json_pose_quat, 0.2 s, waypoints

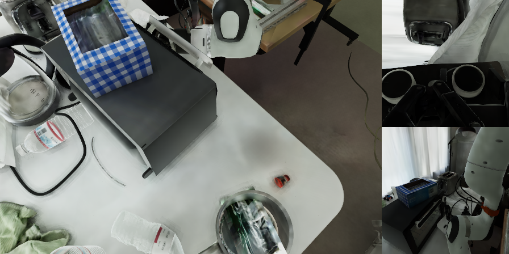R 465 114 73, 67 -73 -14, -15 5 -99, 56. Camera 685 651 610, -26 -36 -89, -79 62 -2
{"arm": {"position": [0.465, 0.114, 0.073], "rotation": [0.214, -0.300, 0.693, -0.620], "gripper": 0.056}}

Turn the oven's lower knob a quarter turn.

{"arm": {"gripper": 0.017}}
